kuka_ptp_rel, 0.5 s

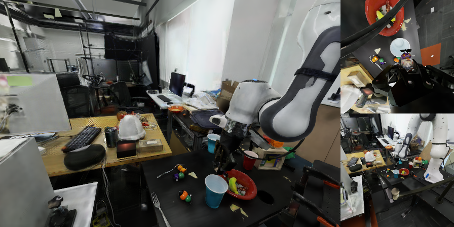R joints 2 21 16 -148 -8 176 -27, 438 172 217, 10 11 -99, -76 65 -1, 41. Camera 247 601 602, 70 -61 -36, -65 -76 4

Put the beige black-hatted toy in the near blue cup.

PTP_REL {A1 -11.81, A2 8.95, A3 4.64, A4 -0.94, A5 -4.84, A6 11.11, A7 -8.47}
GRIP(0.7)
